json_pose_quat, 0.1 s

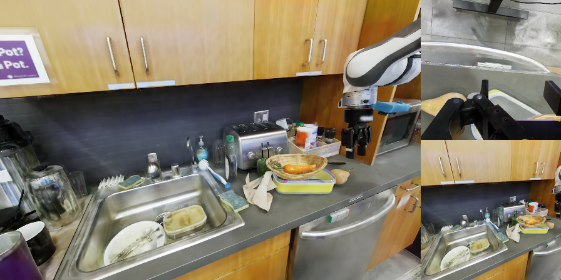R 322 -45 199, -21 8 -97, -11 99 11, 67. Camera -17 600 485, 89 -30 -34, -34 -94 -6
{"arm": {"position": [0.322, -0.045, 0.199], "rotation": [0.104, 0.059, -0.992, -0.048], "gripper": 0.067}}

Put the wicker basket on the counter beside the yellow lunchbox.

{"arm": {"position": [0.375, -0.048, 0.197], "rotation": [0.042, -0.043, -0.993, -0.101], "gripper": 0.044}}
